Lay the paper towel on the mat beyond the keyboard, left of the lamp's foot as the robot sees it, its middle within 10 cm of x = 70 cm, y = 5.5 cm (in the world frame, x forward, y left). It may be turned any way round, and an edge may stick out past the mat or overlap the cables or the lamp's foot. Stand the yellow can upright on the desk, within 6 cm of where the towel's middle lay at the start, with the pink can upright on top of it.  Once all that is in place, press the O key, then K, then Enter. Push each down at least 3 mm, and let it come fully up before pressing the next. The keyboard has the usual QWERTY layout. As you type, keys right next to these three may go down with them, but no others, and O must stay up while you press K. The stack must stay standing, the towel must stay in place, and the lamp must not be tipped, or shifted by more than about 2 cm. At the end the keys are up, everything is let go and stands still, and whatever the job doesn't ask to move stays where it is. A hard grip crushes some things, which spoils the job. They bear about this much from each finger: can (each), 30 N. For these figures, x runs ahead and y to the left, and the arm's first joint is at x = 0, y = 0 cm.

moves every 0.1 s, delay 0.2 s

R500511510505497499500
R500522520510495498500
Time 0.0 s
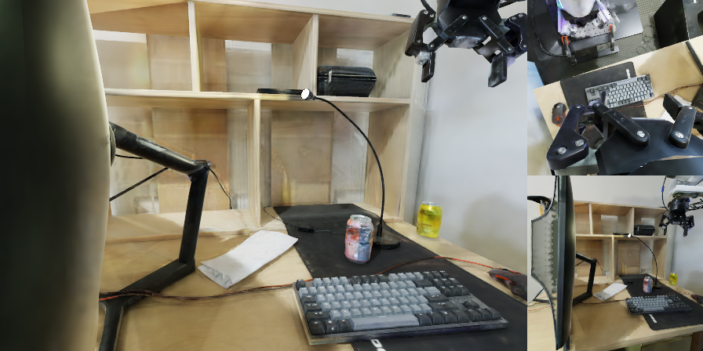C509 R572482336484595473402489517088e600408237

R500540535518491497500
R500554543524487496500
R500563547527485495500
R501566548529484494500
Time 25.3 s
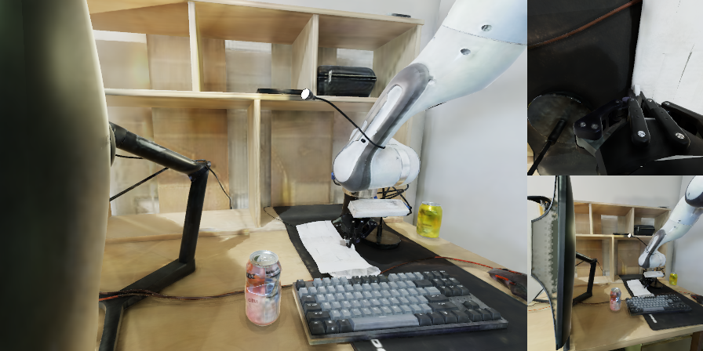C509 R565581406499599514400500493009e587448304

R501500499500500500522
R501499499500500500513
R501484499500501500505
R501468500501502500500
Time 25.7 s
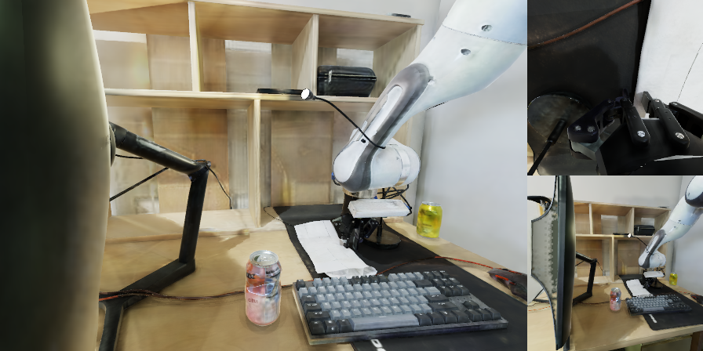C509 R565581406499599514400500493029e587448304

R515450500502504499500
R530437498502506499500
R555441495501508499540
R574450492500509499540
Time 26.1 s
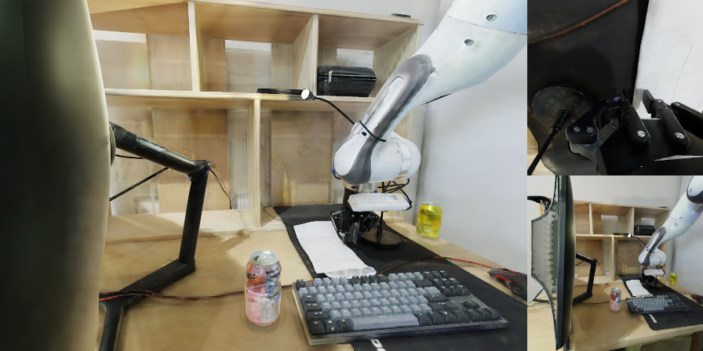C509 R566574408498599517400499495031e588445302

R585460493499508498540
R588467495499507498540
R584470502499507499537
R579470508500507499528
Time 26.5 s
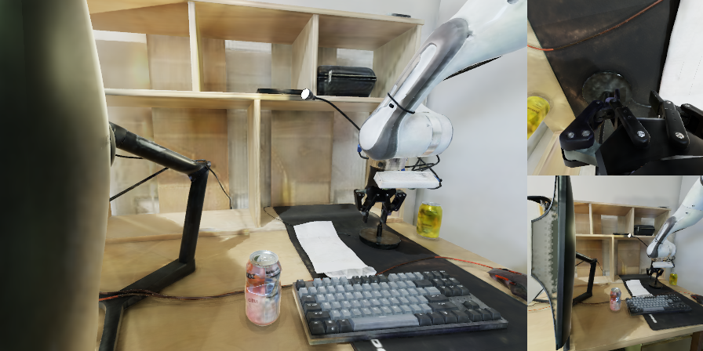C509 R587561410500598521400500503056e595437297

R574469517500506500519
R571468526500506500510
R569469536500506500500
R569472544500506500500
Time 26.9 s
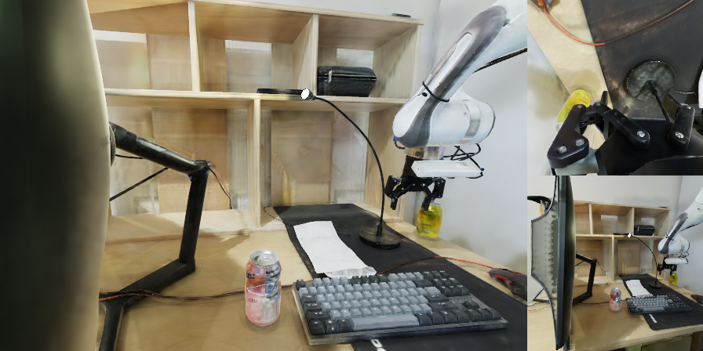C509 R612553413502597523401500511087e603434295

R565487548500506499500
R562501549500506499500
R550516543500505499500
R539524537500504500500
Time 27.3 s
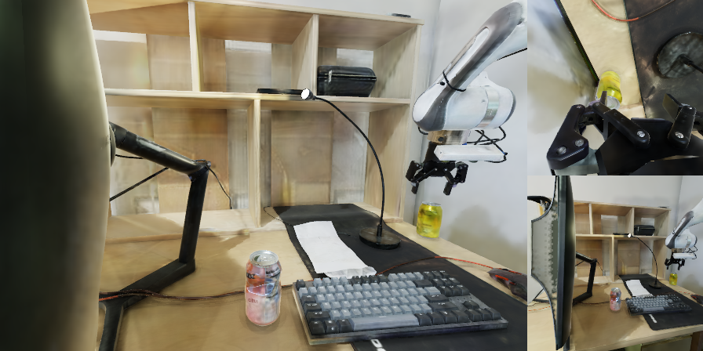C509 R633544423504597525402500518088e609438298

R523520527
R512511518
R504502512
R501496508
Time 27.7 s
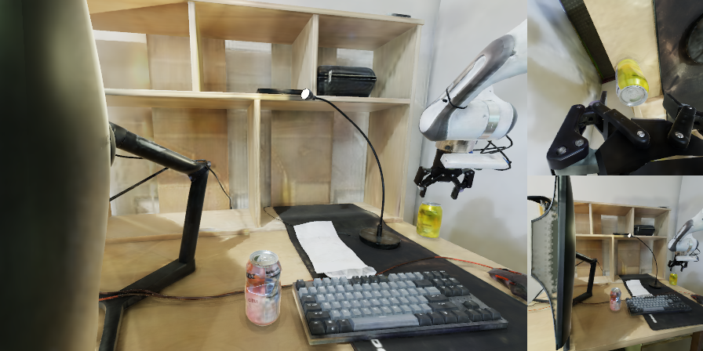C509 R644551431505596527402499522088e614448304

R501495505
R500496504
R501497503
R501499503
